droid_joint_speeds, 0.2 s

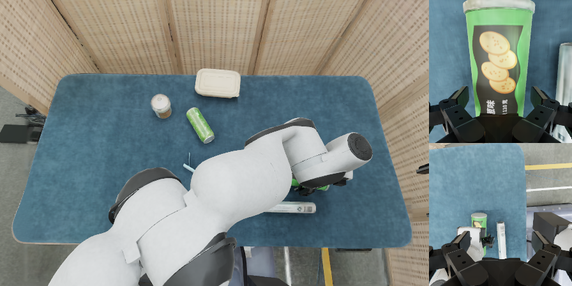R joints -9 -29 -18 -135 -8 106 23, 346 -449 370, -1 2 -100, -100 1 1, 85. L joints -36 51 -21 -82 24 124 -17, 444 -294 37, 1 10 -99, -100 5 0, 85. Camera 224 -10 854, 37 3 -93, 9 -100 0

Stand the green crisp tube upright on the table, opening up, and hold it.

[0.00, 0.00, 0.00, 0.00, 0.00, 0.00, 0.00, 0.00, 0.00, 0.00, 0.00, 0.00, 0.00, 0.00, 0.00, 0.00]
